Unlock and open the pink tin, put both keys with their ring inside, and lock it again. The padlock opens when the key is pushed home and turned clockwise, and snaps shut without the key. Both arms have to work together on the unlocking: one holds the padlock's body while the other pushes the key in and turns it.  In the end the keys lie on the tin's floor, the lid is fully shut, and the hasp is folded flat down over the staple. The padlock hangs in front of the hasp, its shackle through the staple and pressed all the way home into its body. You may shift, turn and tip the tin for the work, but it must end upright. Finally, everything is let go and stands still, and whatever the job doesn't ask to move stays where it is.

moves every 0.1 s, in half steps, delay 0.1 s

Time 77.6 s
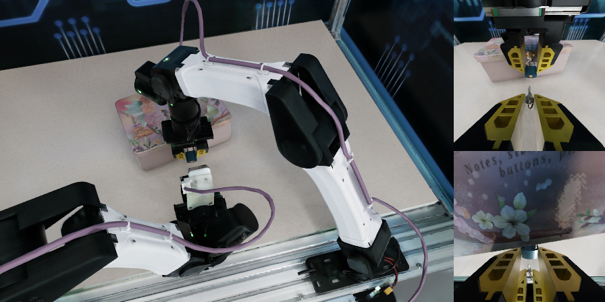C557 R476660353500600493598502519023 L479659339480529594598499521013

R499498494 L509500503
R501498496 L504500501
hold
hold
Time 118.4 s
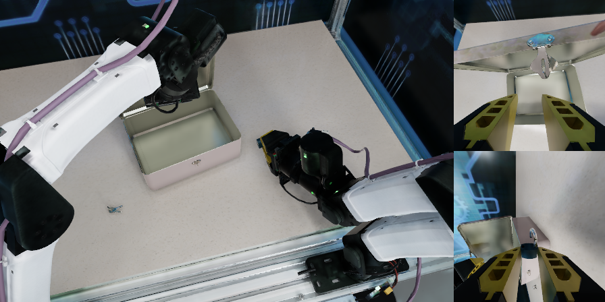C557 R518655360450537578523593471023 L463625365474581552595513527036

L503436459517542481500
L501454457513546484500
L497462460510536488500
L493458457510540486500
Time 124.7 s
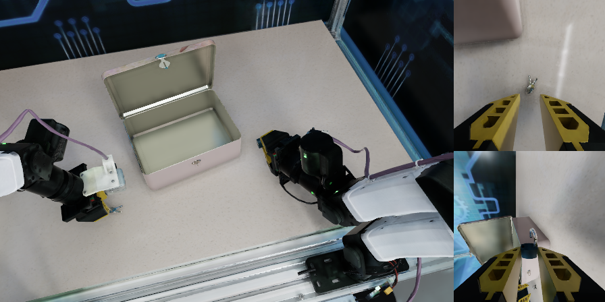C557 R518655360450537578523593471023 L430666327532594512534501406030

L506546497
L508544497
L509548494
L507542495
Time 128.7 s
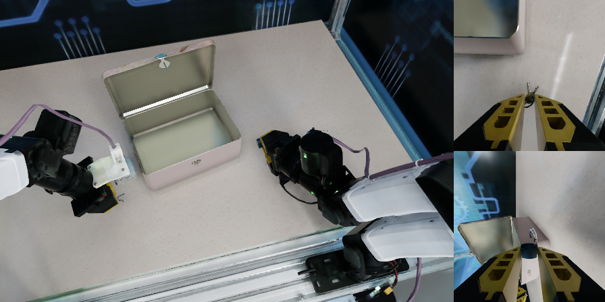C557 R518655360450537578523593471023 L439657327532593516549498413014

L553416536518440485500
L552418546522438484500
L554420554524438484500
L554430566528436483500
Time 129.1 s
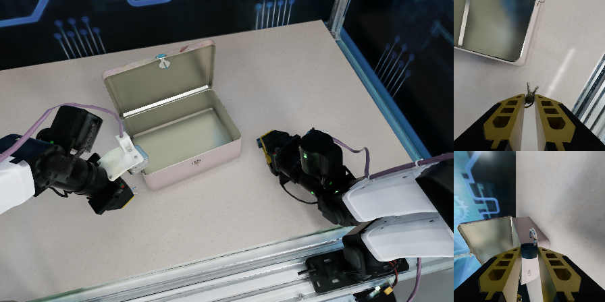C557 R518655360450537578523593471023 L446652327529593522567497426014

L554436580534436484500
L556446592538436483500
L559456599538436485500
L556464602536440486500
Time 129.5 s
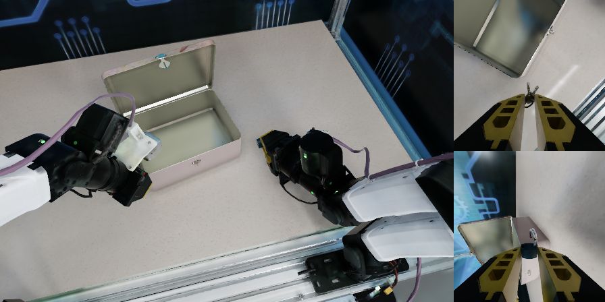C557 R518655360450537578523593471023 L454649331523591534583500445014

L551460597536444484500
L544454590536452484500
L533450574534464484500
L532452568532470484500
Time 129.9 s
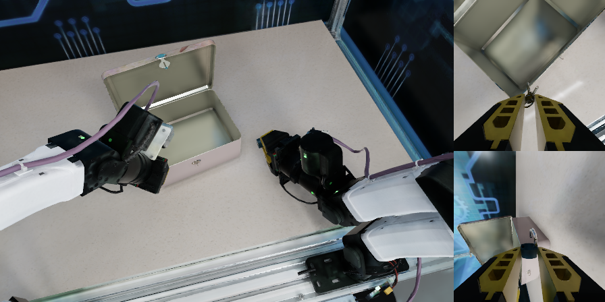C557 R518655360450537578523593471023 L460651339513589543594503465014

L531454562530474485500
L534456559528476487500
L534456555528480487500
L531456554526480487500
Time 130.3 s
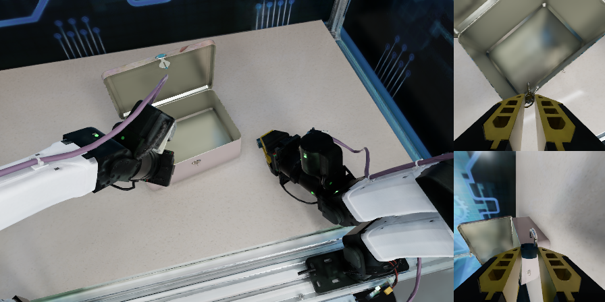C557 R518655360450537578523593471023 L462651343508587548597504476014

L529458554526482487500
L531458554526482487500
L528458548526486487500
L525456542524488488500
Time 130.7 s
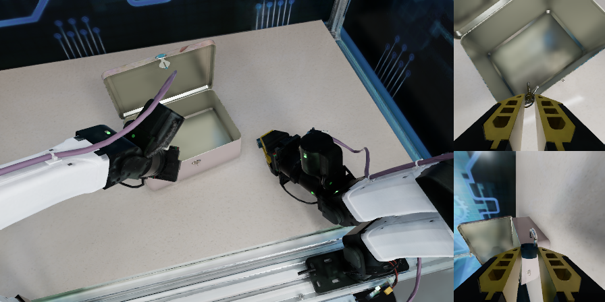C557 R518655360450537578523593471023 L464651345506586551598504482014

L521456541522492488500
L521456539522494488500
L520458537522496488500
L520460535520496488500
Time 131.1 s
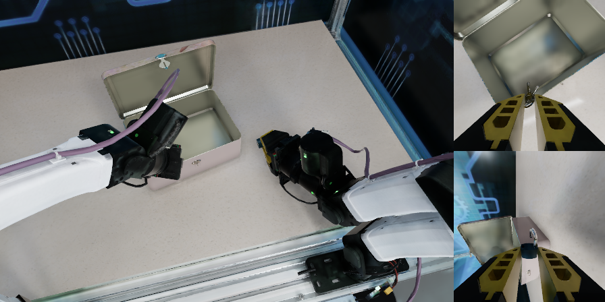C557 R518655360450537578523593471023 L464651346505585552599504484014

L518462532518496489500
L516468524515498491500
L511480514511498494500
L505488507506500497500
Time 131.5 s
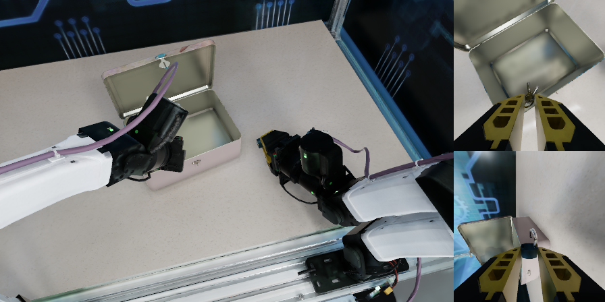C557 R518655360450537578523593471023 L466647350507581558599501486014

L502494502
hold
hold
hold
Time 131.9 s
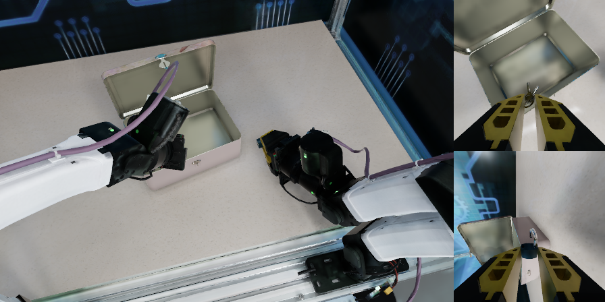C557 R518655360450537578523593471023 L467646351508580559599501486014

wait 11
L498514513494486499500
L498532525487472498500
L498548537482460499500
L492576538474452504500
L481594530469452507500
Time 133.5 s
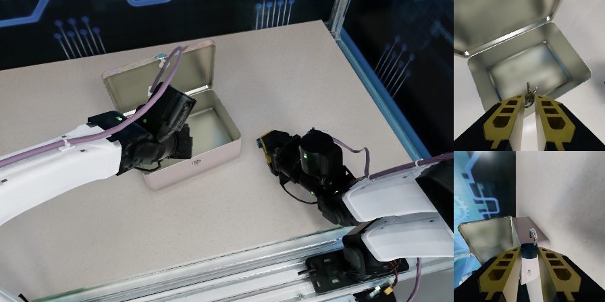C557 R518655360450537578523593471023 L470645356506580559600496496014

L472594525467450508500
L469588519469458507500
L468586516469466507500
L470574501473476509500
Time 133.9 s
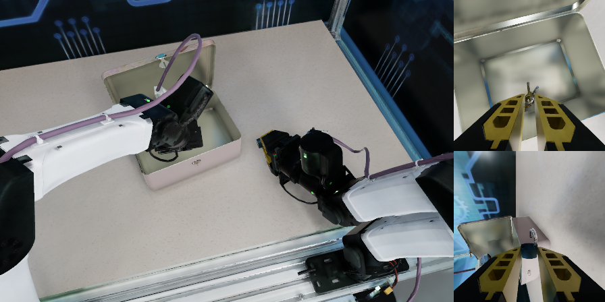C557 R518655360450537578523593471023 L470655363495586550598495518014

L473574496473482507500
L477572494472484505500
L481574497472486503500
L483568493474488504500
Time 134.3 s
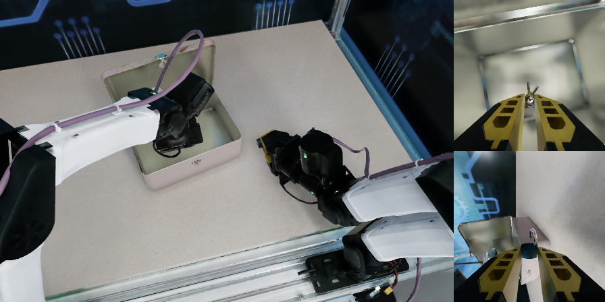C557 R518655360450537578523593471023 L469659366492589545597496525014

L482568489474490504500
L484564487476492504500
L484564489476492504500
L482566489474490504500
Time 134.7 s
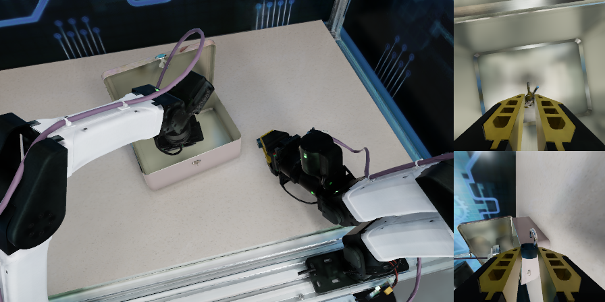C557 R518655360450537578523593471023 L469661366492590542596496528014

L484568489474490504500
L484566487474492504500
L483562483477494506500
L483556481479494506500
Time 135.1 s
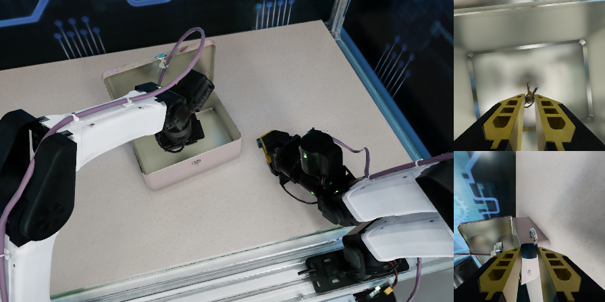C557 R518655360450537578523593471023 L469664368492591540595495530014

L482552479479496508500
L483550481481496507500
L483550481481496507500
L483552481481496507500
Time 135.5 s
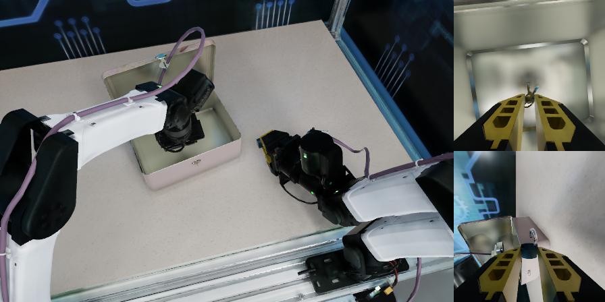C557 R518655360450537578523593471023 L469665368492592538595496531014

L483546481483496507500
L487530484489498504500
L495510493
hold
